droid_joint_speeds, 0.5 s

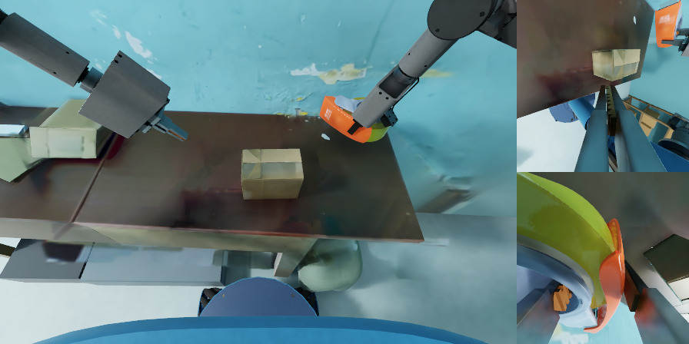R joints 22 68 -66 -82 -85 -2, 544 -247 144, 14 16 -98, -72 69 1, 38. L joints -30 51 -84 -131 73 -45, 453 154 212, -1 -64 -77, -2 -77 64, 0. Base. Head 0 57. Camera 148 0 545, 54 0 -84, 0 -100 0

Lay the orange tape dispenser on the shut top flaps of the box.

[0.02, 0.01, 0.02, 0.02, -0.02, -0.01, 1.00, 0.00, 0.00, 0.00, 0.00, 0.00, 0.00, 1.00, 0.000, 0.000, 0.000, 0.00, 0.00]
